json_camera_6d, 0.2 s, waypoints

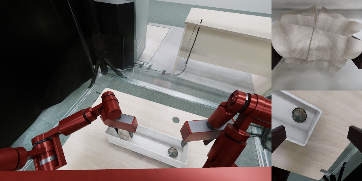R 248 223 547, 0 66 75, 100 -6 6, 93. L -58 234 701, 15 69 71, 93 14 -33, 73. Base. Camera 727, 0 -66 -75
{"right": {"position": [0.248, 0.223, 0.547], "rotation": [-0.087, -0.751, 0.655, 0.996, -0.063, 0.059], "gripper": 0.093}, "left": {"position": [-0.058, 0.234, 0.701], "rotation": [0.328, -0.711, 0.622, 0.933, 0.140, -0.332], "gripper": 0.073}, "base": [0.000, 0.000, 0.000]}

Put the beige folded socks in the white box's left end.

{"right": {"position": [0.248, 0.223, 0.547], "rotation": [-0.086, -0.751, 0.655, 0.996, -0.063, 0.059], "gripper": 0.094}, "left": {"position": [-0.058, 0.238, 0.705], "rotation": [0.334, -0.710, 0.620, 0.931, 0.144, -0.336], "gripper": 0.086}, "base": [0.000, 0.000, 0.000]}
